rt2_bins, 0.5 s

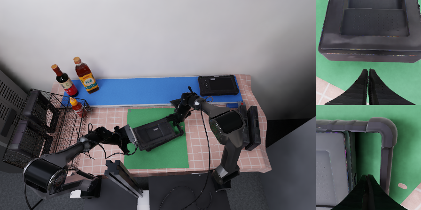R 288 -114 44, -11 25 -96, 38 -88 -28, 0. L 192 121 75, 20 -44 -87, -92 -39 -1, 0. Camera -140 -20 965, 51 -1 -86, -5 -100 -2

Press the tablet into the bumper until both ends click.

0 127 130 127 128 128 128 255 129 126 128 128 128 128 255
